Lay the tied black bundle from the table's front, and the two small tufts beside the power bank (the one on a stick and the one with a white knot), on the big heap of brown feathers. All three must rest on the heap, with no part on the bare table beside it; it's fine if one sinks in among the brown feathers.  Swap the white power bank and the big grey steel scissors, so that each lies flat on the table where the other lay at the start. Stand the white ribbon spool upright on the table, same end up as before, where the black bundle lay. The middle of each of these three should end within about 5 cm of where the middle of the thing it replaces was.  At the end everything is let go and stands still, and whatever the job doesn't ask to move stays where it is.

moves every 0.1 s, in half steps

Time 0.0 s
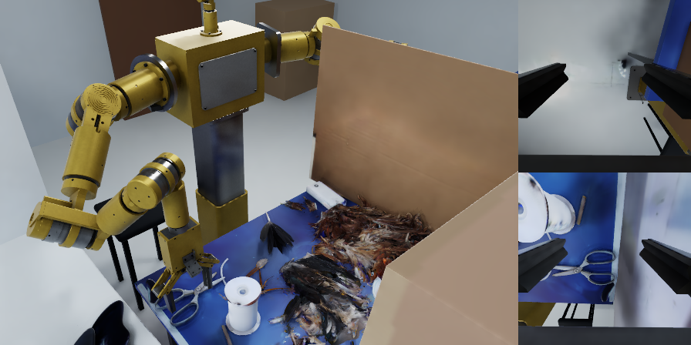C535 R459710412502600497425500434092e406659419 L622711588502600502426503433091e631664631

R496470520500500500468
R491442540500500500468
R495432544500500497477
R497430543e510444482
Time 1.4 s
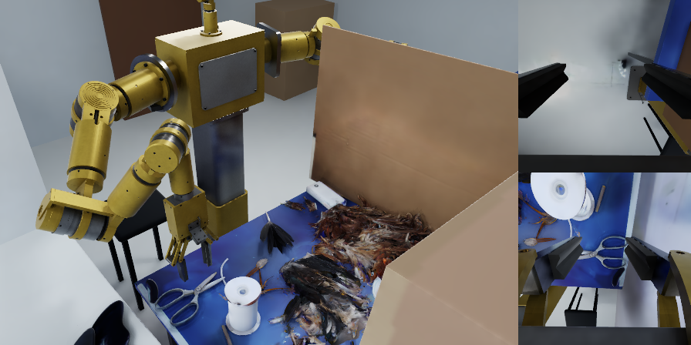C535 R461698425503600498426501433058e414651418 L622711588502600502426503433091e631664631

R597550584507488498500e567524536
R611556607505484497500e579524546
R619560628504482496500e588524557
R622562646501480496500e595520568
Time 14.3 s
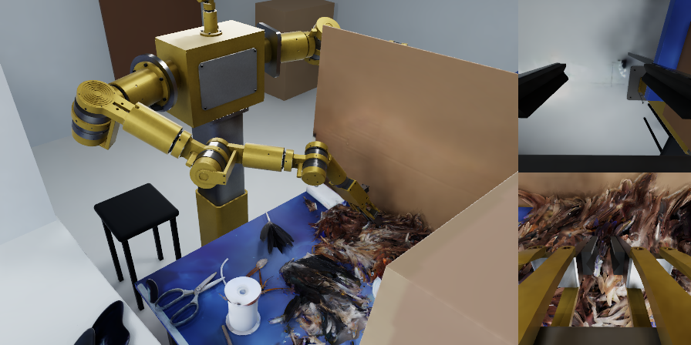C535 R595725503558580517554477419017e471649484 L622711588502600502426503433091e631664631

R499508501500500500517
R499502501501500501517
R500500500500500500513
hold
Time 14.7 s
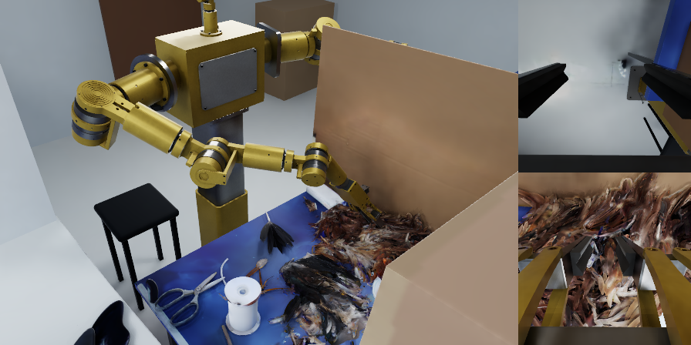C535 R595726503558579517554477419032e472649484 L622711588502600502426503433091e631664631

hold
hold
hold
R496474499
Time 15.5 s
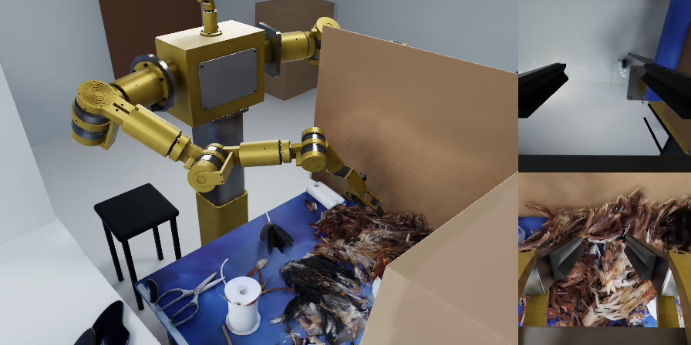C535 R591714504558580517554478419058e470652481 L622711588502600502426503433091e631664631

R470456503e487514464
R484476499e493502472
R497494489
hold
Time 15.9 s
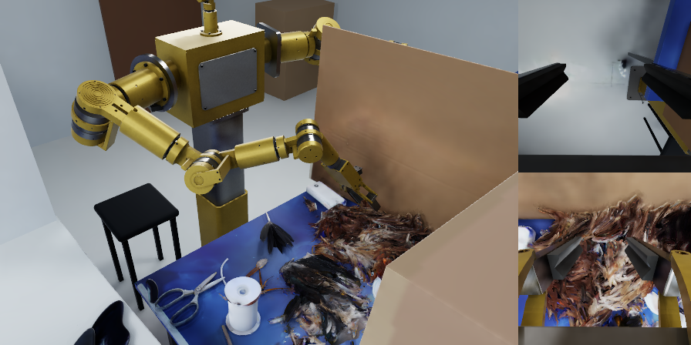C535 R588710504558580517554477419059e468654477 L622711588502600502426503433091e631664631

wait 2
R493506507500496503500e499502501
R472524529500484508500e500504506
R445544556501472514500e501508511
R423554581502460518500e500510518
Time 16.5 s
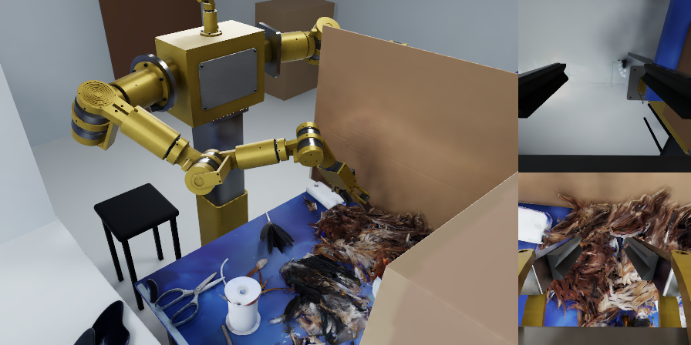C535 R582715509551583522565480426059e468654478 L622711588502600502426503433091e631664631

R408552597507452519500e501508523
R396542608512448519500e501508523
R394530607514448515500e501508523
R406516596515454510500e500508521
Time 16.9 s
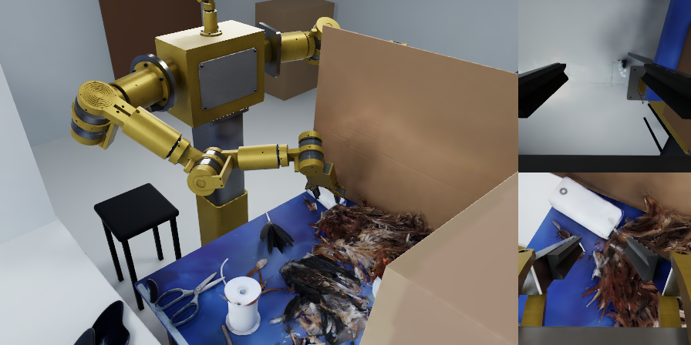C535 R560724531527586543590494456059e469655483 L622711588502600502426503433091e631664631

R426506574515464508500e501506517
R454500545510478504500e501504511
R483500519504492501500e499504504
R497500503
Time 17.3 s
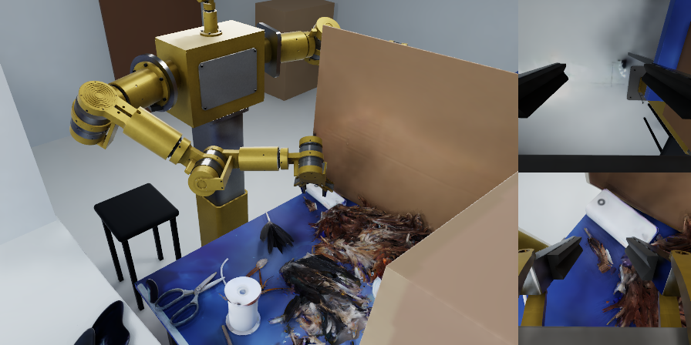C535 R549725541515583553596500473059e469656485 L622711588502600502426503433091e631664631

hold
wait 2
R500512503
R500524503
R497530503
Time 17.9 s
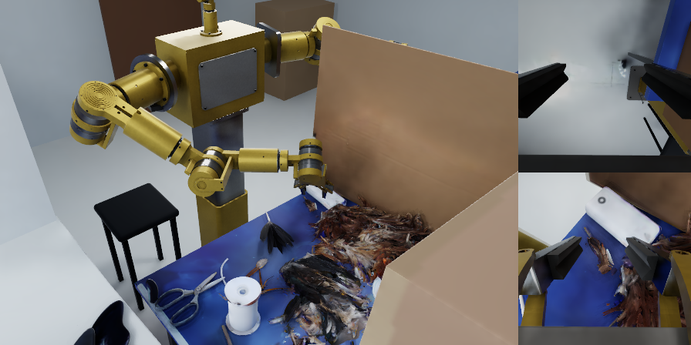C535 R549728542515583553596500474059e468657486 L622711588502600502426503433091e631664631

R496530502
R496528502
R497528503
R497522503e497504489
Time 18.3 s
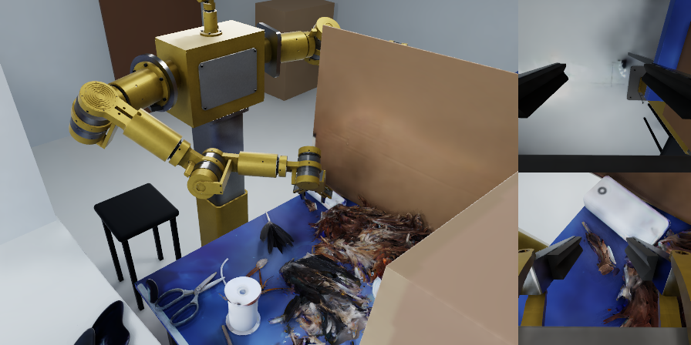C535 R549733543515583554596500474059e468659486 L622711588502600502426503433091e631664631

R497522503e497502489
R500528494
R499528499
R497528500
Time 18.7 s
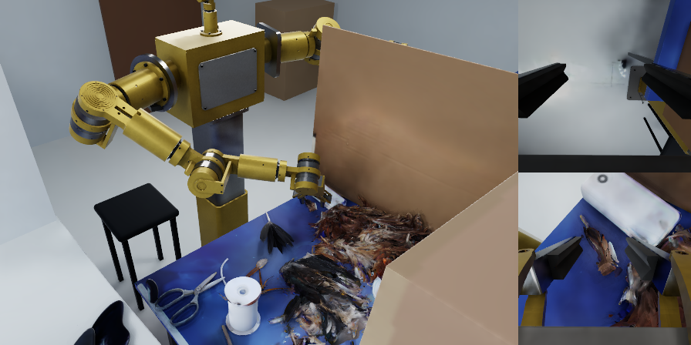C535 R549738542515583553596500474059e468659485 L622711588502600502426503433091e631664631

R497530500
R499516501
R499508501
R500508500
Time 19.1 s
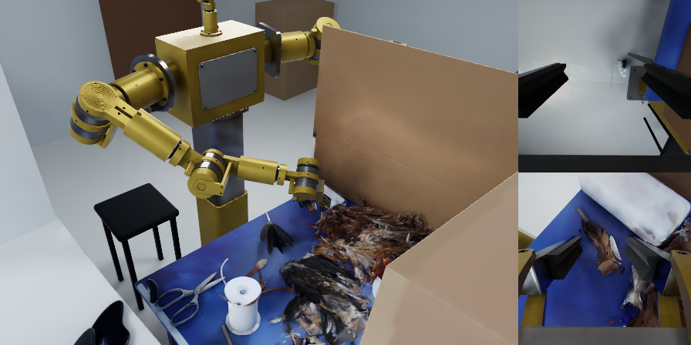C535 R549742542515583553596500474059e467659486 L622711588502600502426503433091e631664631

R500498500501500499495
R499490501501500499495
R499494499500500500495e501494490
R501500499500500500492e504488493
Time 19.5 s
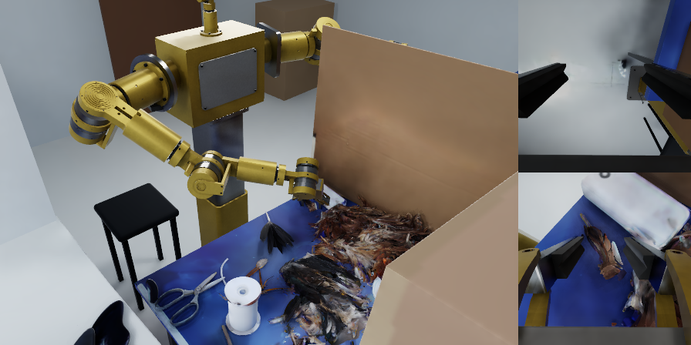C535 R549741543515582555596500474054e467659485 L622711588502600502426503433091e631664631

R501502493497500500495
R499500499499500501492
R500500500500500500492
R500500500500500500495
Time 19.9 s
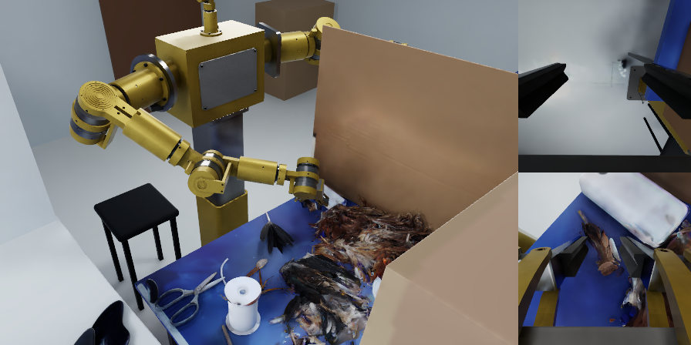C535 R549741542515583554596499474043e467659484 L622711588502600502426503433091e631664631

R500500500500500500492
R500500500500500500492
R500500500500500500492
R500500500500500500492
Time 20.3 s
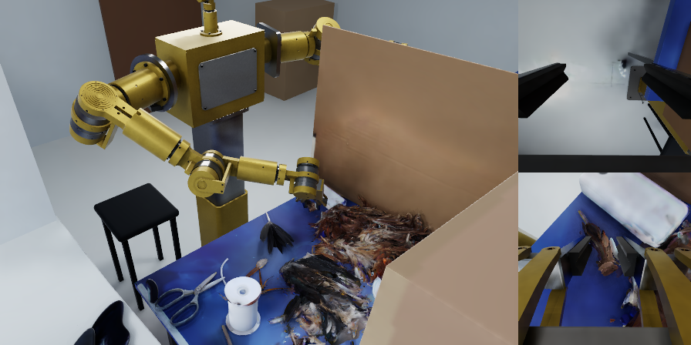C535 R549741542515583554596500474033e467659485 L622711588502600502426503433091e631664631

R500500500500500500492
R500500500500500500492
R500500500500500500492
R500500500500500500492
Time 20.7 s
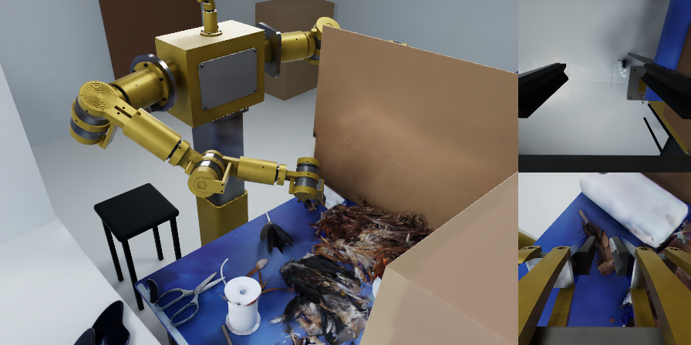C535 R549741542515583554596500474023e467659485 L622711588502600502426503433091e631664631

R500500500500500500492
R500500500500500500492
R500500500500500500492
R500500500500500500494
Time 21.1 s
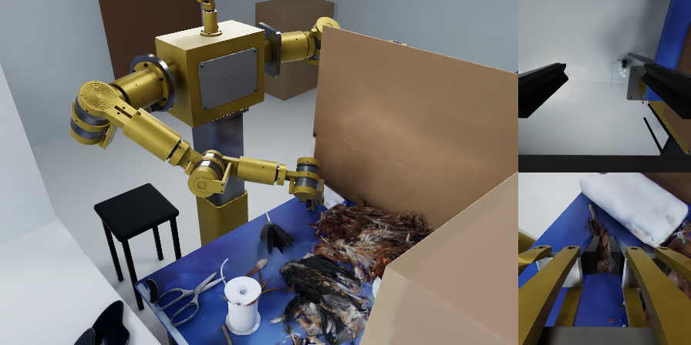C535 R549741542515583554596500474010e467659485 L622711588502600502426503433091e631664631

R500500500500500500495
R500500500500500500495
R500500500500500500495
R500500500500500500495
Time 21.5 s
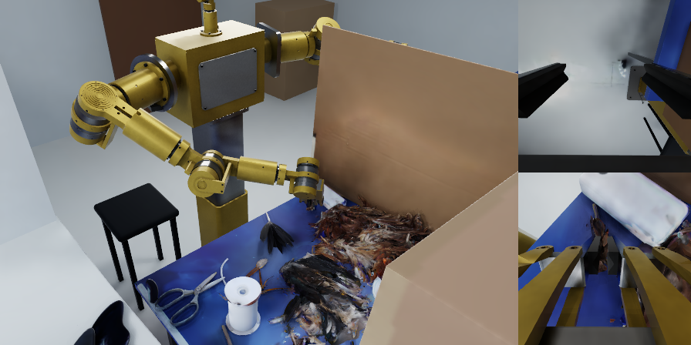C535 R549741542515583554596500474008e467659484 L622711588502600502426503433091e631664631

R500500500500500500506
R500492500
R500484500
R500452497
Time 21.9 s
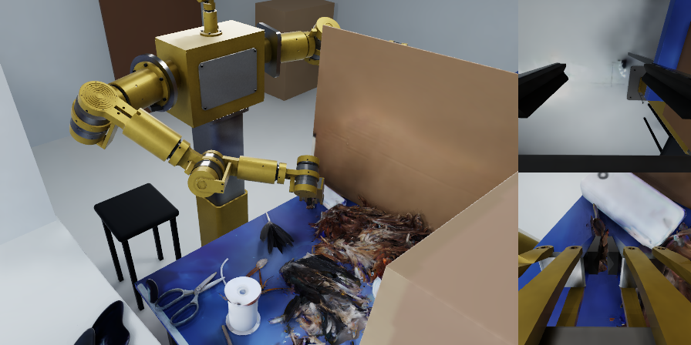C535 R549740543515583554596499474008e467659484 L622711588502600502426503433091e631664631

R500424494
R502420486
R501428484
R501430484
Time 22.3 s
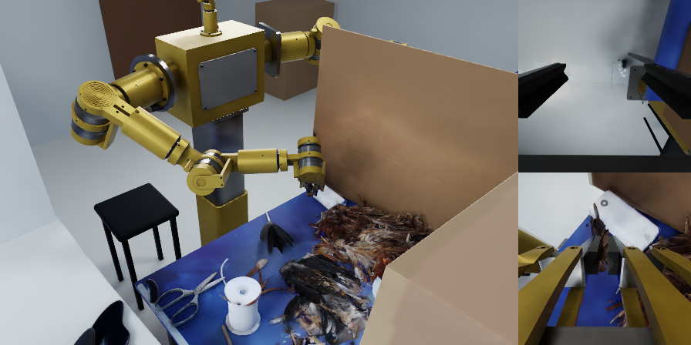C535 R548722541515583554596500474008e468656481 L622711588502600502426503433091e631664631

R501428484
R502458489
R504488496
hold
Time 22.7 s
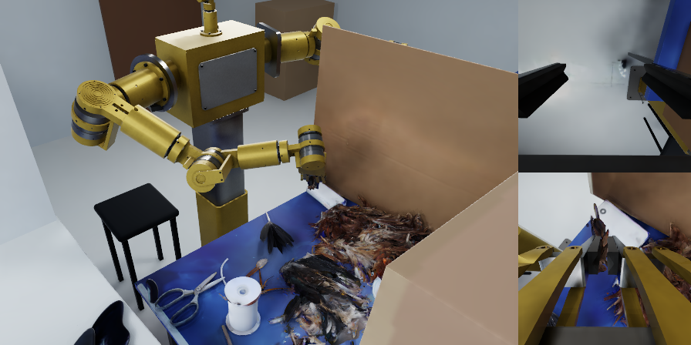C535 R548715539516583553596499474008e469653479 L622711588502600502426503433091e631664631

hold
R514504494499506499500e500500503
R551512476494520495500e502500507
R594518455487534488500e502500513
R622516435483546483500e504500520
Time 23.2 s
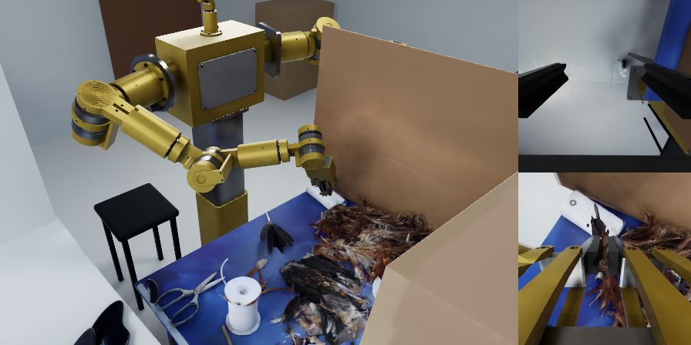C535 R563718530530585543589491455008e469653481 L622711588502600502426503433091e631664631

R634504421485550478500e503502521
R628490419487546475500e503500521
R616478421489542474500e503500521
R586474440492532479500e501502517
